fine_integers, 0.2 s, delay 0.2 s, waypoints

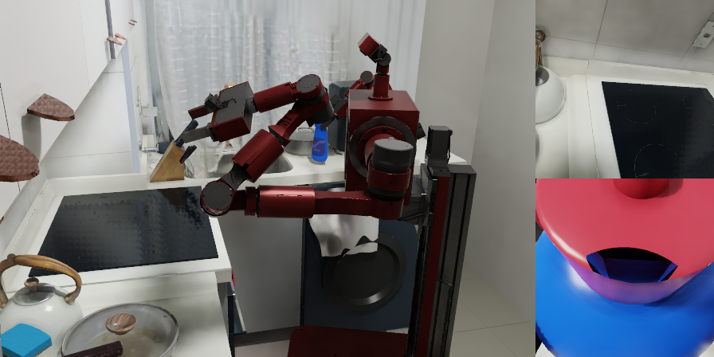R 193 -719 180, 66 24 -71, 35 -94 0, 56. L 455 391 441, 94 -2 -34, 10 -94 33, 92. Camera 117 1487 723, 14 -93 -34, -99 -14 0
19335,-71884,17971,-27453,-4966,-11314,5569,45532,39095,44149,23737,3992,16658,9184

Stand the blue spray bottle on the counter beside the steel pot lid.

19349,-71933,16434,-27449,-5008,-11320,2149,45558,39055,44147,23746,3993,16640,9184
